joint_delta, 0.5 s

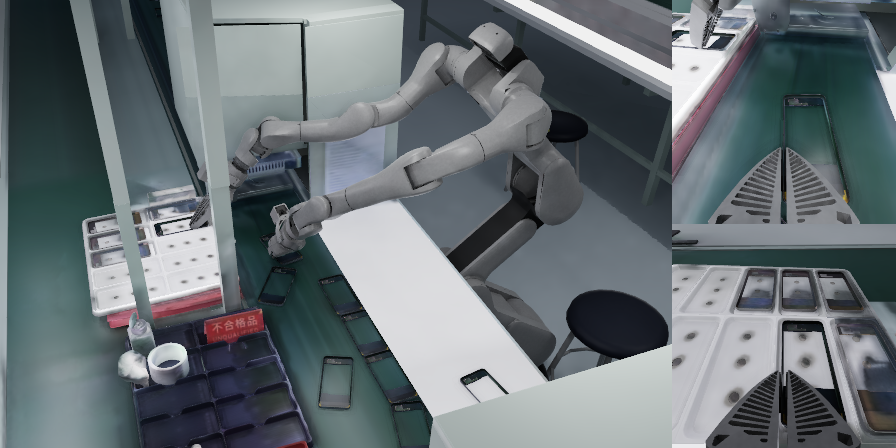R joints 1 2 30 -43 -44 -44 28, 805 -345 52, 67 1 -74, 2 -100 0, 7. L joints -27 6 121 -44 -74 9 -36, 595 -149 19, 11 -63 -77, -98 -17 1, 3. Camera 990 1484 1273, -28 -78 -56, -94 34 0

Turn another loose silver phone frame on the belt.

R500501498495498496503499 L488510499477498506505497
